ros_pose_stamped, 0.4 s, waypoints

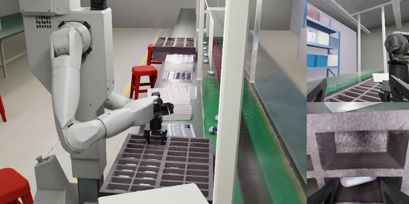R 382 -116 61, 0 11 -99, 100 -8 -1, 63. L 413 75 183, 42 -73 54, -87 -50 0, 84. Camera 547 -1749 877, -10 93 -34, 99 11 0
right_pose: {position: {x: 0.3819, y: -0.1164, z: 0.0610}, orientation: {x: -0.732, y: -0.679, z: -0.036, w: 0.042}}
right_gripper: {position: 0.0625}
left_pose: {position: {x: 0.4133, y: 0.0752, z: 0.1835}, orientation: {x: 0.414, y: -0.241, z: 0.760, w: 0.440}}
left_gripper: {position: 0.0841}

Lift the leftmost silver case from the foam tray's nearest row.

right_pose: {position: {x: 0.3829, y: -0.1150, z: 0.0524}, orientation: {x: -0.730, y: -0.681, z: -0.038, w: 0.042}}
right_gripper: {position: 0.0629}
left_pose: {position: {x: 0.4133, y: 0.0752, z: 0.1834}, orientation: {x: 0.413, y: -0.241, z: 0.759, w: 0.441}}
left_gripper: {position: 0.0838}
